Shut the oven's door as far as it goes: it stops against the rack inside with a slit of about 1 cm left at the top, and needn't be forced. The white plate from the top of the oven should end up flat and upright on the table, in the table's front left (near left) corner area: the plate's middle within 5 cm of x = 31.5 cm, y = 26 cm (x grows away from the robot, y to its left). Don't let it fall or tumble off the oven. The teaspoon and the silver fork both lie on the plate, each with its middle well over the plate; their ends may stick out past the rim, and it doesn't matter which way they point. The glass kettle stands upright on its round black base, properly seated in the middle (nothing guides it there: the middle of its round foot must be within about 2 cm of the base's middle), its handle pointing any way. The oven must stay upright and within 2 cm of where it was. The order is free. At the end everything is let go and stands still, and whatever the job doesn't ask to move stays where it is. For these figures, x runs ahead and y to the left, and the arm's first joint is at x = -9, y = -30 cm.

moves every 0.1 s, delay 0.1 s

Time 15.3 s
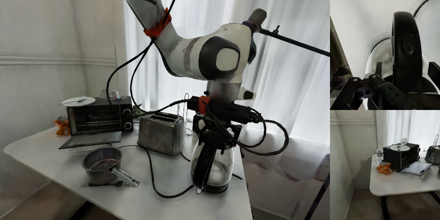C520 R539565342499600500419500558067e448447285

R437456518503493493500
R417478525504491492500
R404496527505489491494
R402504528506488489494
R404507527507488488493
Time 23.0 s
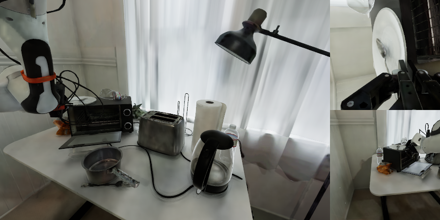C520 R372561425510535593497594465004e432456311

R501505497
R500496493
R499488489
R488483482498501501496
R476478474
R474478474499500499496
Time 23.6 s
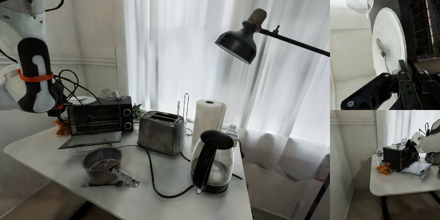C520 R370560423511537592495593464004e431456310

R468478472
R465478473502500498496
R464478474503501498496
R463480474504502497496
R462482475504502497496
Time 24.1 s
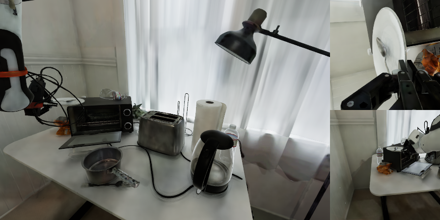C520 R357558414511542590493591459004e426454308

R462483476504502497496
R463490478504503498496
R464497480503503498496
R465502482503503499496
R469511484502503499496
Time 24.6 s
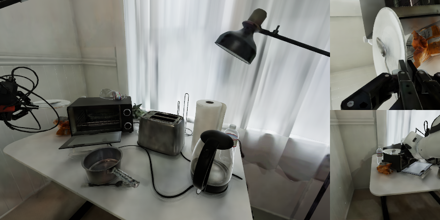C520 R342559403514541590493591459004e419456311

R472517486502504499496
R475520487502504500496
R477523488502504501496
R479525489503505502496
R482524490504505502496
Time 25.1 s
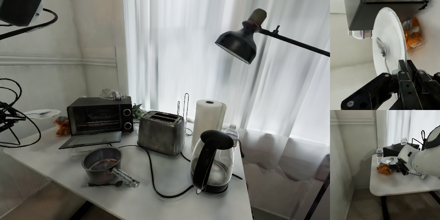C520 R332572395517544588495590456004e411465320

R482525491504505502496
R482525492504504503496
R482523495505504503496
R483524499505503503496
R484525502506503503496
